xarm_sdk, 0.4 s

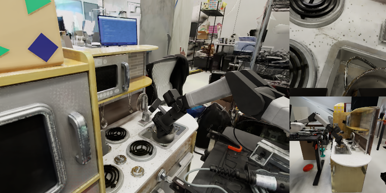R 601 -157 90, 62 16 -77, 32 -95 6, 5. Camera 240 398 562, 60 -71 -38, -76 -65 3
arm.set_servo_cartesian([600.9, -157.5, 89.8, 175.5, -39.7, 21.6])
arm.set_gripper_position(59)

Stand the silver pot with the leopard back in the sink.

arm.set_servo_cartesian([608.5, -161.8, 76.4, 174.4, -41.2, 23.3])
arm.set_gripper_position(0)
